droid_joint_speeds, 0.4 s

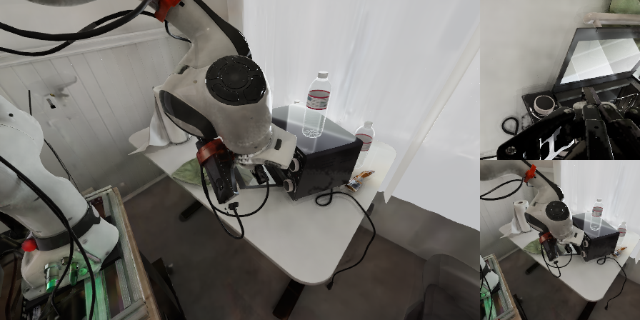R joints -4 -3 -27 -143 46 139 -53, 450 -175 204, 35 38 -86, 15 88 45, 0. Camera 200 -502 567, 42 66 -62, 81 -58 -7

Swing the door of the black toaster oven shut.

[-0.01, 0.28, -0.05, 0.12, 0.30, -0.21, -0.27, 1.00]
